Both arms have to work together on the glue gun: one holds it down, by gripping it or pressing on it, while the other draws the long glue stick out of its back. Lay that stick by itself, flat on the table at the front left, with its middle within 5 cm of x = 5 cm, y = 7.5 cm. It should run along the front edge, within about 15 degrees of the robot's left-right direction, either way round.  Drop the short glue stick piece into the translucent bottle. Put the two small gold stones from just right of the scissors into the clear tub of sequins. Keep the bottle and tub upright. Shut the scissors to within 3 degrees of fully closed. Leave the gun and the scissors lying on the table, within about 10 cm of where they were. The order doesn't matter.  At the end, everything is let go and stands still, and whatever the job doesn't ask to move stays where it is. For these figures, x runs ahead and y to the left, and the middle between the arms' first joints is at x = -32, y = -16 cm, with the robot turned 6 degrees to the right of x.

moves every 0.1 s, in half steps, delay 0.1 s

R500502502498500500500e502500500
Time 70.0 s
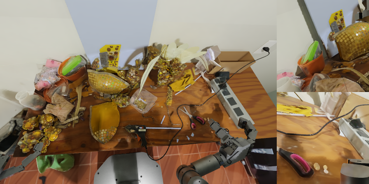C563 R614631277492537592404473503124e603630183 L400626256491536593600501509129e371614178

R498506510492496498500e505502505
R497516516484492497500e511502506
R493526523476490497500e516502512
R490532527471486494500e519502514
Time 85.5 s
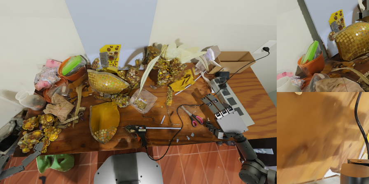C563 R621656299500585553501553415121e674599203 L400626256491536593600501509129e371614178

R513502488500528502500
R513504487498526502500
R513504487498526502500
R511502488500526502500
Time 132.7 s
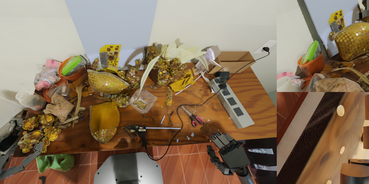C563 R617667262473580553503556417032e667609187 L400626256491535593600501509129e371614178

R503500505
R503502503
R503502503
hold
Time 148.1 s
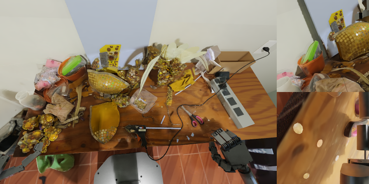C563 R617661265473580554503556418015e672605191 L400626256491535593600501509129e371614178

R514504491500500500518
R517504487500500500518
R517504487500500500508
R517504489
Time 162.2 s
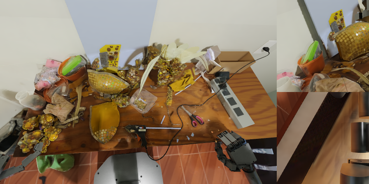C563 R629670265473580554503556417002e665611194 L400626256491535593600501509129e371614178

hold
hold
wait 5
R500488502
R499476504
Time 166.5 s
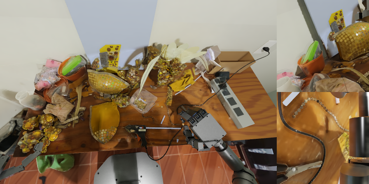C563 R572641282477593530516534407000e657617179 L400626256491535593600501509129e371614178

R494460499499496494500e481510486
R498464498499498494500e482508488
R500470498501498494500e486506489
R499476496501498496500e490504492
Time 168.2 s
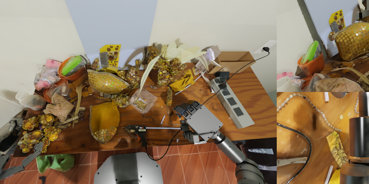C563 R565642290486596525523527407000e643624186 L400626256491535593600501509129e371614178

R424552567487496493500e428520585
R417542570490494490500e425510592
R411530571492492488500e422498596
R406520563492492490500e422488594
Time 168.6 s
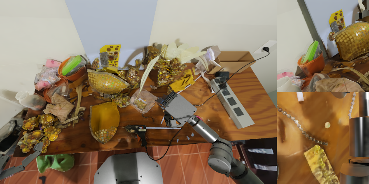C563 R548653304491599515529517406000e628626203 L400626256491535593600501509129e371614178

R410508556494492489500e428480587
R420498548494492489500e436474576
R434492539496492489500e445472564
R451490528498494491500e460476544
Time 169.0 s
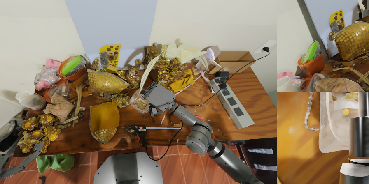C563 R531654314499599510536510407000e615623219 L400626256491535593600501509129e371614178

R470492516e476486525
R489496506e492494508
hold
hold
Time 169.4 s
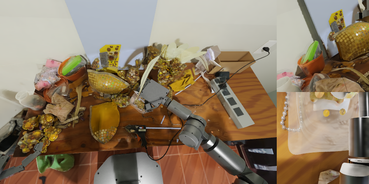C563 R527653316500600509537508407000e611620223 L400626256491535593600501509129e371614178

hold
hold
R500506500
R500510500
R500512500
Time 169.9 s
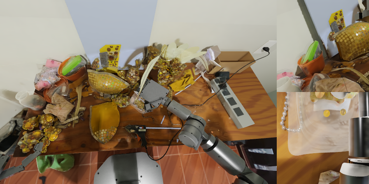C563 R527654316500600509537508407000e611620223 L400626256491535593600501509129e371614178

R500510500
R500508500e490504492
R500508500e488504491
R495508495
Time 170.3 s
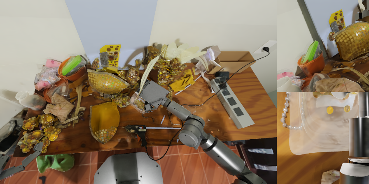C563 R527656316500600510537509408000e610620223 L400626256491535593600501509129e371614178

R500506500
R500506500
R500506500
R500506500
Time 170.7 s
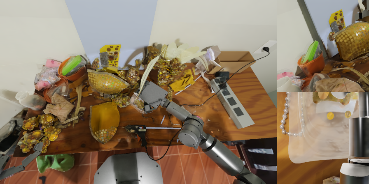C563 R527657315500600509537508407000e610620223 L400626256491535593600501509129e371614178

R500504500
R500504500
R500504500
R500506500
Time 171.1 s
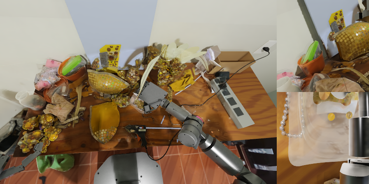C563 R527658315500600509537508407000e610620223 L400626256491535593600501509129e371614178

R500506500
R500504500
R500504500
R500504500
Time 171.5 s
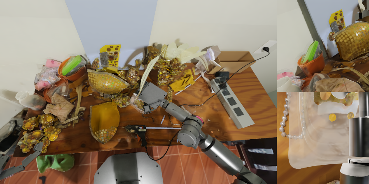C563 R527659315500600509537508407000e610620223 L400626256491535593600501509129e371614178

hold
hold
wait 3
R500502500500500498514
R500502500500500500514
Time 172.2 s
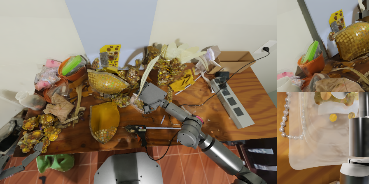C563 R527660316500600509537508408006e610620223 L400626256491535593600501509129e371614178

R500500500500500500507
hold
hold
hold
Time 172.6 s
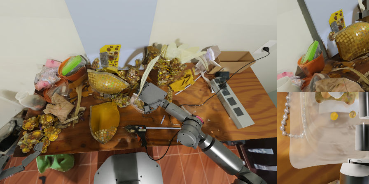C563 R527660316500600509537508407012e610620223 L400626256491535593600501509129e371614178

R500488500500500500505
R500476500500500500505
R500472500500500500518
R500472500500500500517
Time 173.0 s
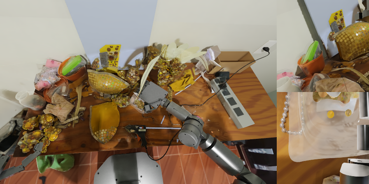C563 R527656316501600509537509407025e609620223 L400626256491535593600501509129e371614178

R500472500500500500508
R500480500
R500492500
hold
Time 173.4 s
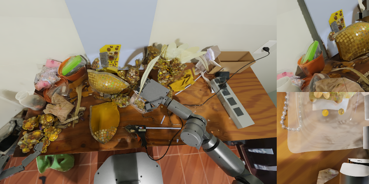C563 R527652316500600509537509408032e609621222 L400626256491535593600501509129e371614178

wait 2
R502500498502500500500e505502497
R510500492505500505500e521508488
R520500484510498510500e542514478
R535504473513500513500e566516469
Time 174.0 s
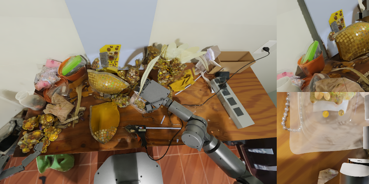C563 R529651314497599514538514408032e614622219 L400626256491535593600501509129e371614178

R541504460513502517500e582516461
R554504450515502516500e592510455
R564504442513506515500e597504450
R570508433505510515500e601494448
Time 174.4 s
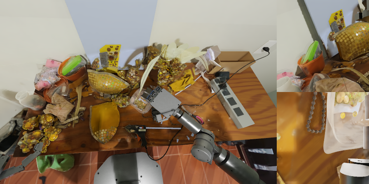C563 R539651305487596525533528410032e631624211 L400626256491535593600501509129e371614178

R576514424496514520500e603484449
R581522428493518515500e596476453
R582526432490520508500e586470461
R577530437485518505500e574466469
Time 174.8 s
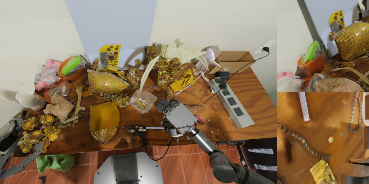C563 R555654291480595524519528406032e649620202 L400626256491535593600501509129e371614178

R569530446485516503500e560468476
R554526459488514499500e542474485
R532516474492508498500e524484491
R513506488e511494496
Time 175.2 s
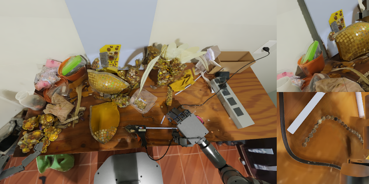C563 R566659282481597518509520402032e659615198 L400626256491535593600501509129e371614178

R505500497
R500500500
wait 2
L500500500500500500460
L500500500500500500460
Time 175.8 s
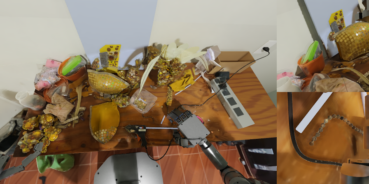C563 R567659282481597517509519402032e660615197 L400626256491536593600501509076e371614178

L500500500500500500460
L500500500500500500460
L500500500500500500513
hold
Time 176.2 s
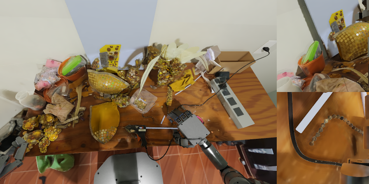C563 R567659282481597517509519402032e660615197 L400626256491535593600501509039e371614178

hold
hold
hold
hold
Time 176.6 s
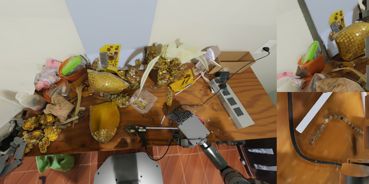C563 R567659282481597517509519402032e660615197 L400626256491535593600501509031e371614177

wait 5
L506504501500500498500e502502498
L524514503498498491500e512510492
L550528507496494483500e526520483
L574542508493492474500e540530474
L594550508489488467500e552534466
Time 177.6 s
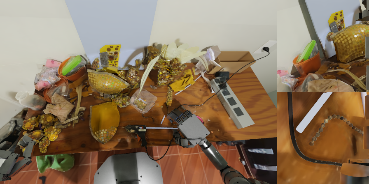C563 R567659282481597517509519402032e660615197 L409632257492539592599490513031e376618174

L611554506486486462500e564536461
L627554501482482459500e574534453
L638552497479480456500e579532446
L645546493477478454500e586524443
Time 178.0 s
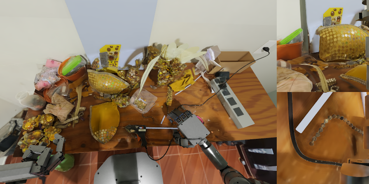C563 R567659282481597517509519402032e660615197 L435643258494552585589464527031e391624165

L648536487473476455500e589518442
L647528483469474456500e589510440
L642518480468476460500e588502443
L634510478467478462500e585494449
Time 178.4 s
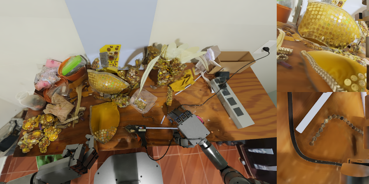C563 R567659282481597517509519402032e660615197 L466649255499570571568448552031e408627154

L624502478468480466500e578488453
L609496477470482471500e568486460
L595492478473484476500e559484466
L576490482476488480500e547484473
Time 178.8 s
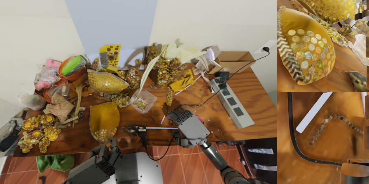C563 R567659282481597517509519402032e660615197 L490649250507583555548449571031e422625145

L554490485483492486500e534488483
L530494492490496492500e521492490
L511498496e509498498
hold
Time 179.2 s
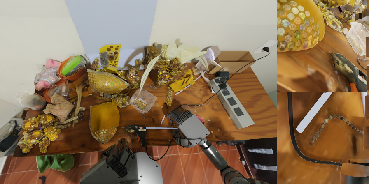C563 R567659282481597517509519402032e660615197 L497647248512587548542452577031e428623142

hold
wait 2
L506504510498500498500e504502509
L519512533493498494500e513508534
L538522560487498493500e523512564
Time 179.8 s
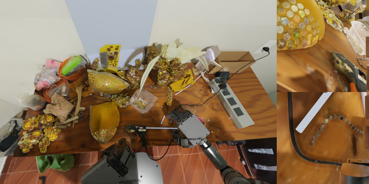C563 R567659282481597517509519402032e660615197 L499649251513588546541453578031e430623147

L559524578482500490500e531512591
L575520588478502489500e536506608
L586512586477504491500e536496614
L588506576479508493500e535486612
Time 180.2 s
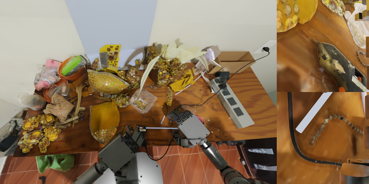C563 R567659282481597517509519402032e660615197 L514654267519593531539464585032e436624165

L579500560482508496500e532480597
L562496544487506501500e525480575
L540496525492504500500e515486544
L514498509e506494518
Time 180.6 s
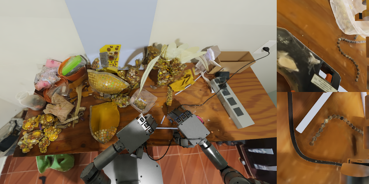C563 R567659282481597517509519402032e660615198 L527654277522596520542472586032e441621180

hold
hold
hold
hold
R500510500500500500488 L500508500500500500489
